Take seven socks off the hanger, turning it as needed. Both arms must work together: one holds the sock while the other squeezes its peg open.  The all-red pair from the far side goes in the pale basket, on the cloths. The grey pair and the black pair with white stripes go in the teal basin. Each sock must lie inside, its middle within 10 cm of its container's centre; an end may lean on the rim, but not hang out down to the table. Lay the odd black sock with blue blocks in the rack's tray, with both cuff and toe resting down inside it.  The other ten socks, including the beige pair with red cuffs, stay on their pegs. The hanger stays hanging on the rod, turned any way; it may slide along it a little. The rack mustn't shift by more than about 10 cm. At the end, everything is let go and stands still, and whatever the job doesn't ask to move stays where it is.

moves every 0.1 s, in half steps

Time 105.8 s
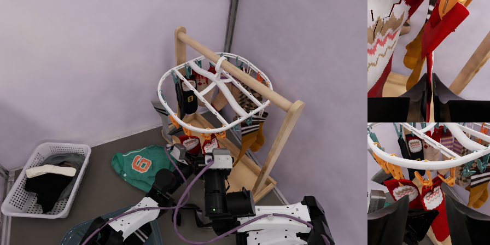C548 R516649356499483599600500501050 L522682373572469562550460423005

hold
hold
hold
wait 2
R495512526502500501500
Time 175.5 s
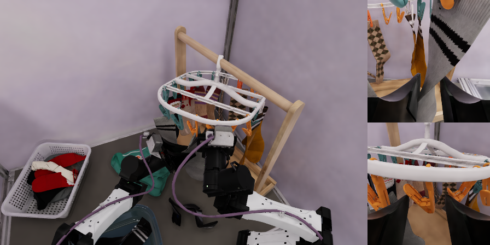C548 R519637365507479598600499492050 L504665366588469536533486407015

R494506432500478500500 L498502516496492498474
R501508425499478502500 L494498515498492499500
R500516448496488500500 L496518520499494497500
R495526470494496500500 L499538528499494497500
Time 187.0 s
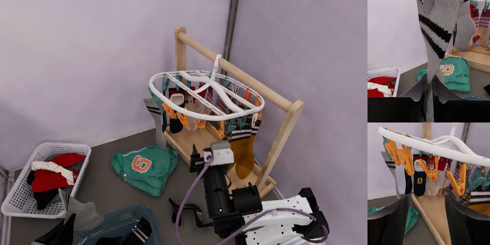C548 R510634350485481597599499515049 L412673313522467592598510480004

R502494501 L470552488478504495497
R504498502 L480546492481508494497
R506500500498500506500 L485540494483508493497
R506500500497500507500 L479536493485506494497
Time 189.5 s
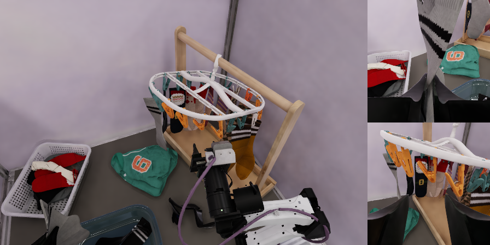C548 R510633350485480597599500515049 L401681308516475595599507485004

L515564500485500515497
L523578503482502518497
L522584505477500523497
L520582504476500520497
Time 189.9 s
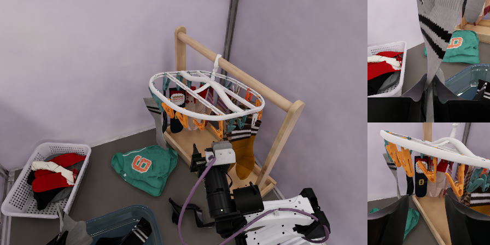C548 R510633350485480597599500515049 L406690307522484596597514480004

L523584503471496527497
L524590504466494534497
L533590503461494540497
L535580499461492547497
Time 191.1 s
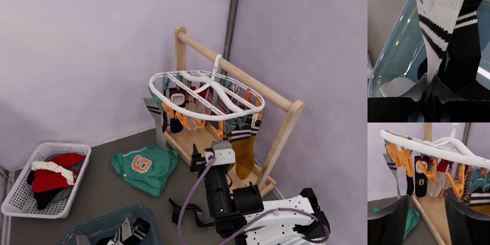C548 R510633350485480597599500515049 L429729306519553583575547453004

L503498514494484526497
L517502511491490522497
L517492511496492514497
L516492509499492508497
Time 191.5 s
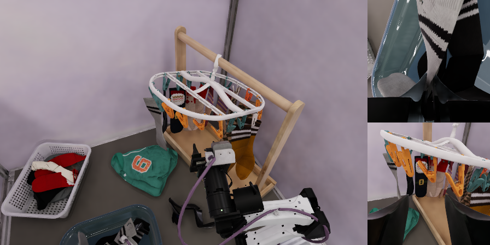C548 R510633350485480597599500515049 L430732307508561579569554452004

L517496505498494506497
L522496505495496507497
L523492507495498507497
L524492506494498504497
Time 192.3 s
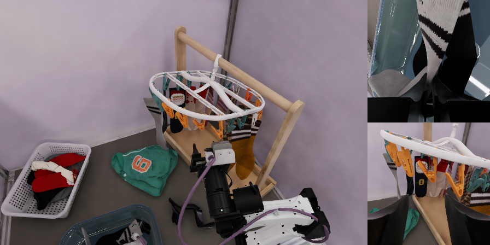C548 R510633350485480597599500515049 L434735308499567574564557449004

L516488502
L516488502500502494497
L516488502500502494497
L516488502500502494497
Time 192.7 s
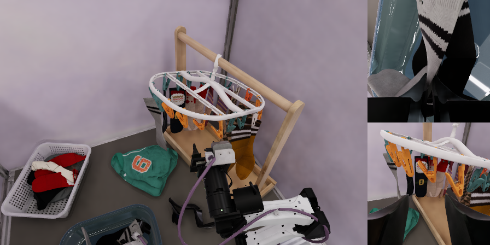C548 R510633350485480597599500515049 L434735307499567574564557449004

L516488502
L514488504
L509488504
L505492504
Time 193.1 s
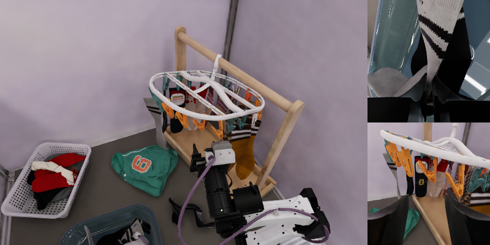C548 R510633350485480597599500515049 L436734307501568574565555448004

L500494504
L498496504
L498496504
L498496504
L499496502
L499496502
L499496502
L499496502
L499496502
hold
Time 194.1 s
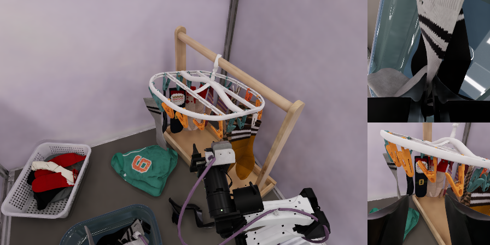C548 R510633350485480597599500515049 L436734307502568574565555448004

hold
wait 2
L497498501502500501521
L497498501502500501521
L497500501502500501519
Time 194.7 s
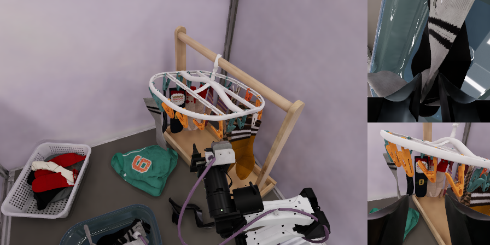C548 R510633350485480597599500515049 L436734308502567574565555448023

hold
hold
hold
hold
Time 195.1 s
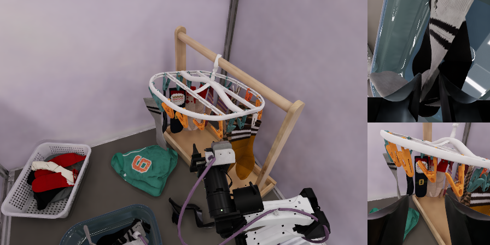C548 R510633350485480597599500515049 L436733308502567575565556449024

R499526493500492506500 L499482482
R495554487498482510500 L498460462
R493574486498474516500 L497434451499500497500
R493568486497468523500 L490420450500498494500
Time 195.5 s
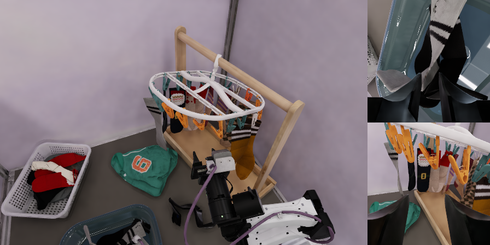C548 R511642349480481596598502521049 L439725305507564577565556448024

R488546488499472523500 L480440459497494497500
R471540497501474518500 L475448466495496496500
R459538505503476514500 L478446476495500491500
R452546512502474510500 L484430482500504485500
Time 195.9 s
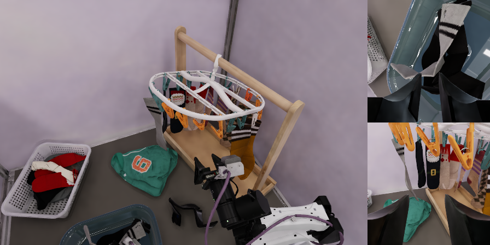C548 R511649350473479594595511530049 L437713301511560579569553450024

R461534510501478507500 L491446485499504487500
R458530513501478509500 L497450497497508486500
R454526517499478508500 L503452503497510486500
R455528529500480511500 L505436513500512480500
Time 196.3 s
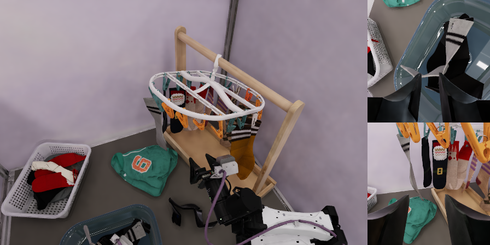C548 R507654353468478592593513535049 L436702302517554582574548453024

R466520520499484508500 L511452509498512484500
R457522519499482508495 L519452517501516483500
R457518521498482510495 L526450526501518481500
R456520532500482511500 L533436540504520476500
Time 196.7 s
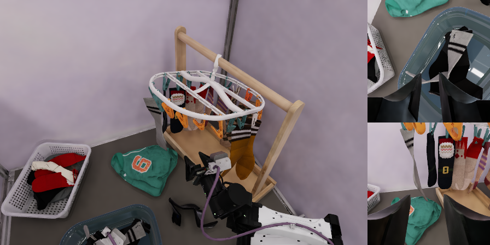C548 R502658358464479591591513539045 L436694305524551583576543452024

R470512524500486511500 L531442535505516478500
R468510519501484513500 L540442539507520477500
R466506520501484513500 L541442541508520475500
R466504529502486516500 L541428552510520472500
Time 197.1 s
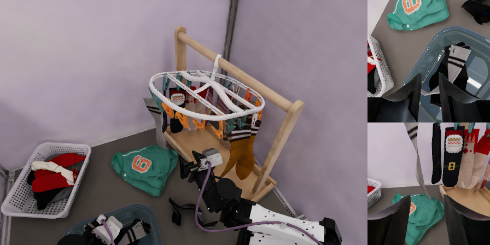C548 R497664363459482590590512543045 L439686312531547583578537450024

R477494525504490517500 L532434542510516476500
R476492522505488519495 L539432542513518475500
R476484522505488524495 L541432543512520472500
R473484532507488525500 L540420554512520470500
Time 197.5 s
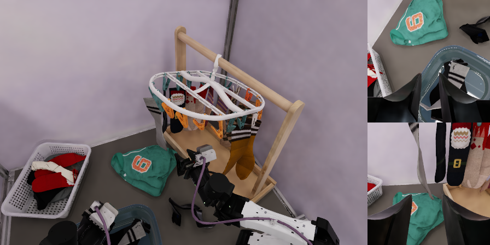C548 R493669368456483588588513546041 L441678319538539584580532449024

R481482525506492522500 L532434542511516474500
R478482521508490523500 L536430539512518472500
R477476523509490525500 L538430540511518470500
R473478532509490525500 L539416551512518466500
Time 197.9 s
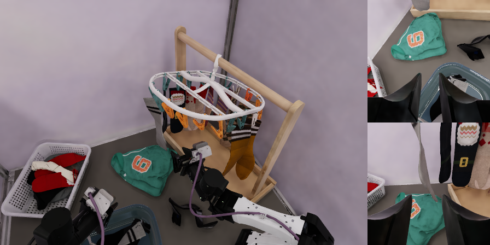C548 R489673373453484587586516549041 L444669326545530584581526447024

R483476525509492521500 L531432541509514473500
R482474523509492521500 L531432539512516472500
R480470522510490524500 L533428540512518470500
R475476533510492524500 L533416551514518467500
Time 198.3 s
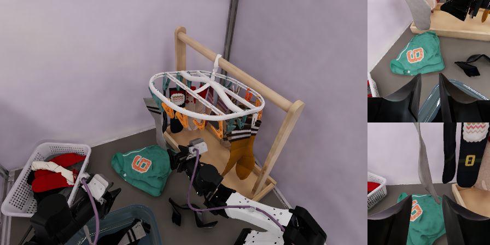C548 R485677378451484585584518552041 L447660333551521583581520445024

R483472525510494522500 L529432540509514473500
R491458511512496522500 L533434540509516473500
R501440498514496523500 L536432543512516472500
R506438496514498523500 L540424556513518469500
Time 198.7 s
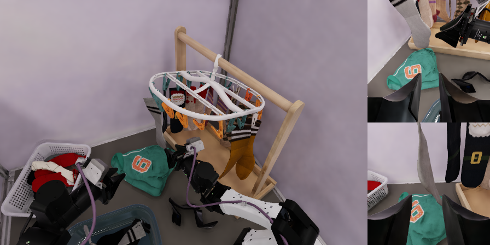C548 R483680381448484584582520554041 L451651340556511582581514443024

R507444499513500521500 L532442544511514474500
R509446499512502518500 L537448546509514473512
R509452499511502515500 L545450549512514472512
R507460499508502512500 L550444556514514471509
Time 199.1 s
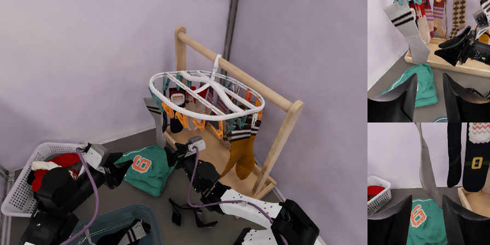C548 R483676381449480584581522555041 L455645349559501581580508441036

R507468499507502509500 L543458546510514476500
R504476500506502507500 L544466536508514480512
R504484500 L544466525510514482512
R502492501 L545464523510514482509
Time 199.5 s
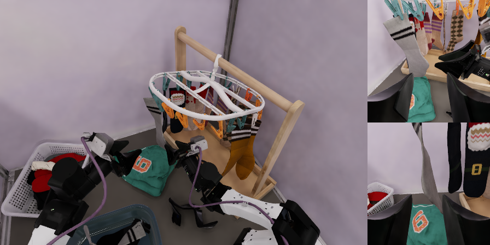C548 R483673380450475583580523555041 L460643356560494579580503440048

L541472521508512486500
L535480519505512487500
L531484515505510489500
L527484513504510491500
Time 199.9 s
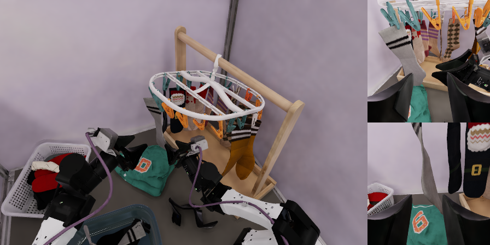C548 R484673380450475583580524555041 L463641359562489578578501438048

L526484511506510492500
L523484512506510492500
R499504502 L524488510503510493500
R499504502 L521490507502508494500
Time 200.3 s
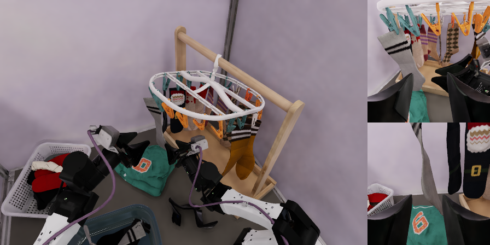C548 R484672381451475583580524555041 L465640361562486577578500437048

R500504500 L521490502502508494500
R498504499 L516492498502508496500
R498504499 L513492499502508496500
R499506502 L511496500499506497500
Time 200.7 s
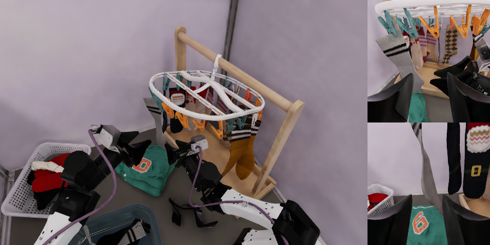C548 R484672381451475583580524555041 L466639361563485577577500437048

R499504502 L511496500499506497500
R500504500 L511498500499506497500
R498504499 L509500499499506497500
L507502499
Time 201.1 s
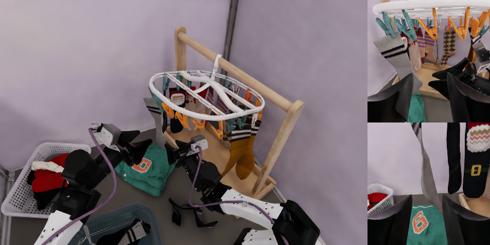C548 R484673381450475583580524555041 L467639362564485575576499435048

L503500497
hold
hold
hold
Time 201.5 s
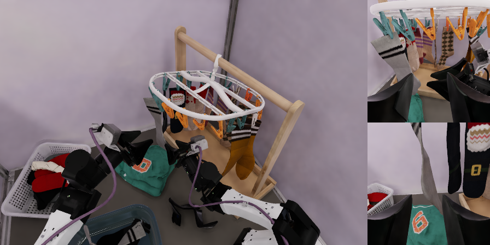C548 R484673381450475583580524555041 L468639361565484575575498434048

hold
R480498522 L512502512500496500500
R460494544500502500500 L524506525499494502500
R461496542 L522506524500494500500
R463498547 L522512535499490502500
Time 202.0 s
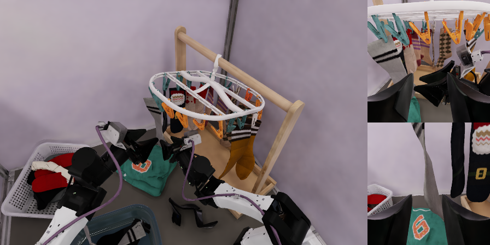C548 R478673386450477584581523554041 L472639363566484574575498433048

R469492548501502503500 L520514541499486502500
R468478556 L526508546501484503500
R465480559 L529508549501484503500
R465486553 L515508537501484503500
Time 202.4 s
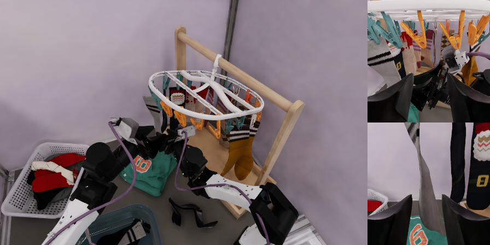C548 R474671394453477585582523552041 L478640368563485576576498436048

R463488552 L500506526501486503500
R471494533501496503460 L488504514501488503500
R480498516501496503460 L487500510503490503500
R490504502499496502475 L490500509503492503500
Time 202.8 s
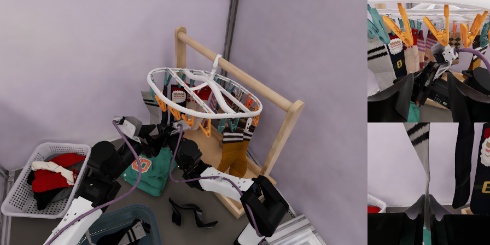C548 R471669400453476585583523552004 L478641370561485578578498438048

R493504501 L491500507503494503500
R493504501 L493500506
R493504501 L494500504
R493504501 L497500503
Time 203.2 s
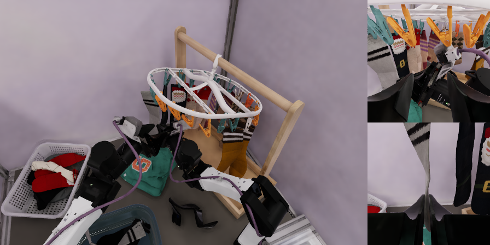C548 R471669400453476585582523552004 L478641371560485579580499439048

R495504502
R503520503
R514534504
R522548500
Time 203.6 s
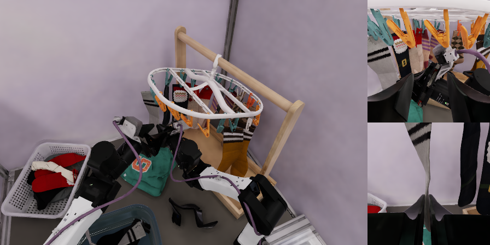C548 R471671401452475584582523553004 L477641371560485579580500440048

R528564496
R528562479498494499497
R529552462496490498497
R531534448496486498497
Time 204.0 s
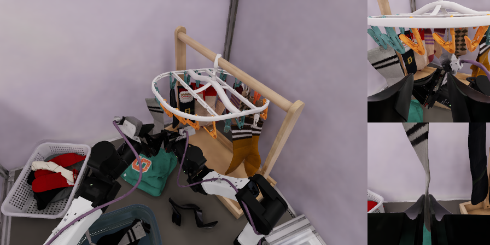C548 R475679399451476584581523554004 L477641371560485579580500440048

R535514437498486499497
R540498435501486503497
R542496435501486503497
R545508439498486499497
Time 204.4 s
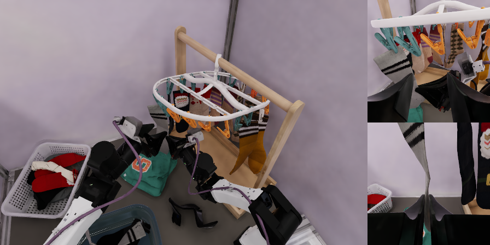C548 R481676390446473579576524560004 L477641371560485579580500440048

R544520442495486496497
R541530448493486495497
R536534456492486492497
R529538462490488492497
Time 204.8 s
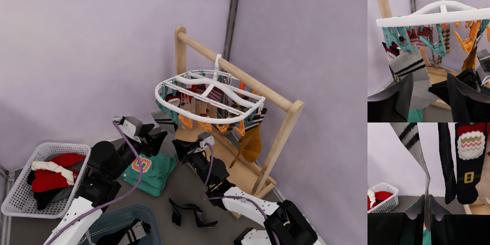C548 R487674384442470575572523565004 L477641371560485579580500440048

R515542474489490491497
R512544477488492493497
R513544479488494493497
R517544481488494493497
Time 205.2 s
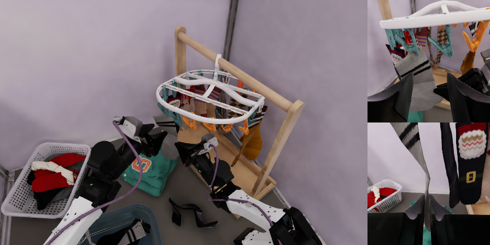C548 R489674381439471573570523568004 L477641371560485579580500440048

R519540480490496494497
R519536480492494494497
R517536479492494494497
R513536484492496494497
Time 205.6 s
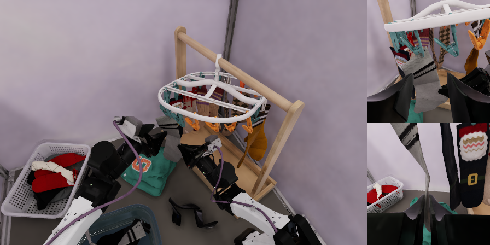C548 R492675379437471572568523569004 L477641371560485579580500440048

R507536488492498494497
R504536491492498494497
R505538493490500494497
R505536493490500494497
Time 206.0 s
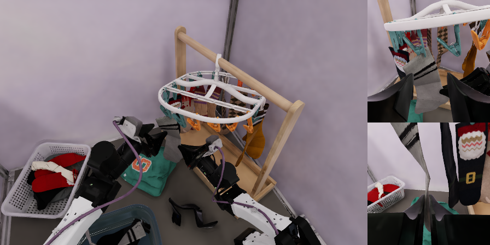C548 R492674379436471571567523570004 L477641371560485579580500440048

R505536493490502494497
R504534495492502494497
R503528499493502497497
R501518503
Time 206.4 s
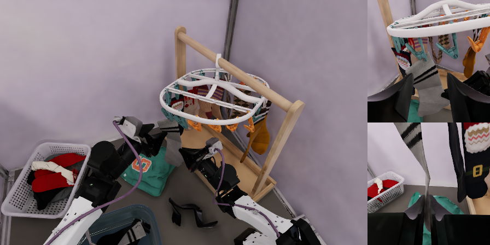C548 R493678378435475572568524570004 L477641371560485579580500440048

R501508503
hold
hold
hold
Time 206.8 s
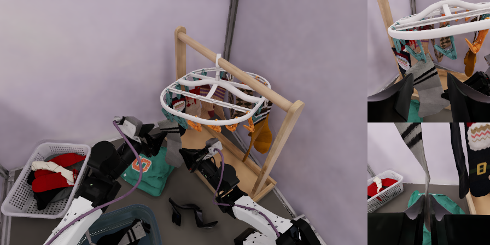C548 R493679378436476572568524569004 L477641371560485579580500440048

hold
hold
hold
hold
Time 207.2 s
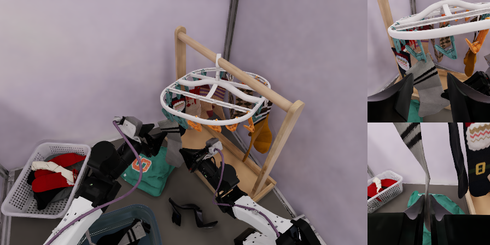C548 R493679378436476573569525568004 L477641371560485579580500440048

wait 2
L502502522495510491500
L504504547491520485500
L506508568485530479505
L507520577481534477505
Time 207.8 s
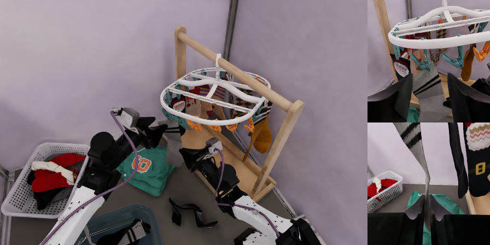C548 R493679378436476573569525568004 L478640377563482575576495435049

L517522563479536478505
L526512548482534480500
L525502523487526484500
L528498512491518490500
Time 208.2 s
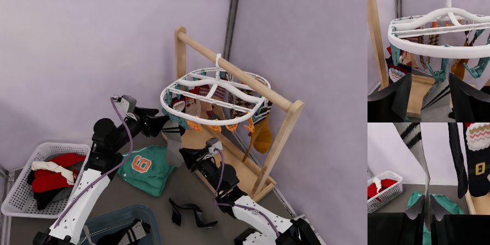C548 R493679378436475573569524569004 L479643390571481567565482426054

L527498507492512494500
L526498511494508498500
L522510509492504499500
L523526507488504502500
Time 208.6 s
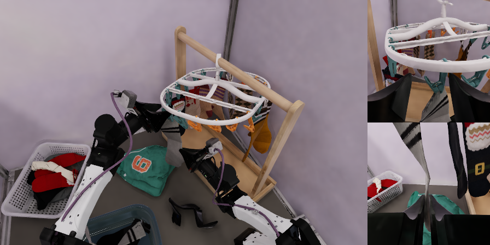C548 R493679378436475573569524569004 L481640392573477564562482424054

L525530508486502503500
L528524510488502502500
L531522509488502502500
L531524509488502502500
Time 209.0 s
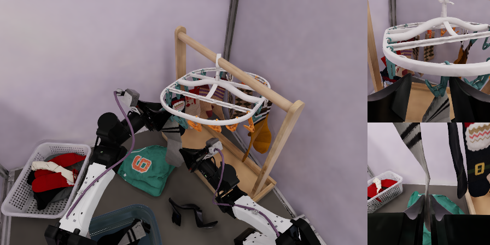C548 R493679378436475573569524569004 L483640393573477564561482423054

L525524508488502504500
L520522504488500502460
L515520500488500502460
L511518500491498501466
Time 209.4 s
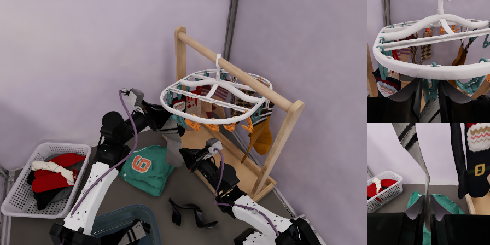C548 R493679378436476573569525568004 L486641393575478562559480421019

L499516508491494501489
L500516506493494501491
L500516506493494501491
L500516506493494501491
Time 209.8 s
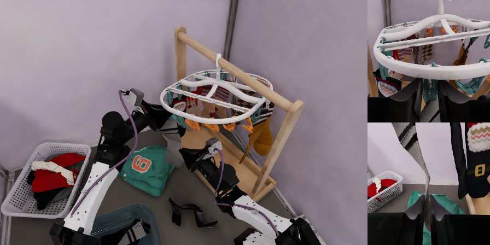C548 R493679378436476573569525568004 L486641393575478562559480422019

L500516506493494501490
L500516504493496501490
L501514503493498501490
L502512501495498502490
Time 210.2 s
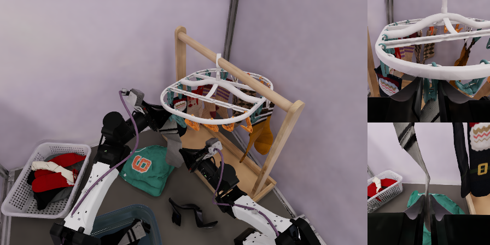C548 R493679378436476573569525568004 L485642394574479564561479423018

L503508499
L503508499
L502506501
L502506501
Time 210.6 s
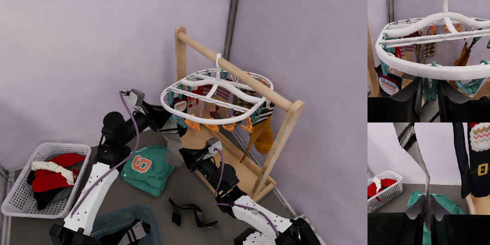C548 R493679378436476573569525568004 L485642394573480565561478424018

L502506501
L502506501
L502504501
hold
